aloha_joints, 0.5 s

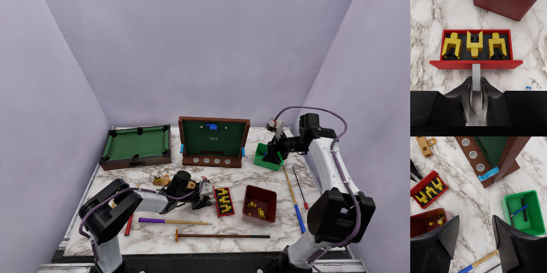R joints -12 96 94 -62 -47 -58, 383 -278 223, 43 66 -62, 84 -55 0, 57. L joints -40 107 44 31 38 21, 266 -38 27, 11 -89 -44, -99 -12 0, 12. Camera -96 -5 840, 68 -2 -73, -2 -100 1
[-0.695, 1.861, 0.760, 0.533, 0.668, 0.367, 0.13, -0.208, 1.683, 1.636, -1.088, -0.817, -1.010, 0.64]

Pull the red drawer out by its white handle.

[-0.851, 1.770, 0.630, 0.729, 0.067, 0.003, 0.00, -0.208, 1.683, 1.636, -1.088, -0.817, -1.010, 0.65]
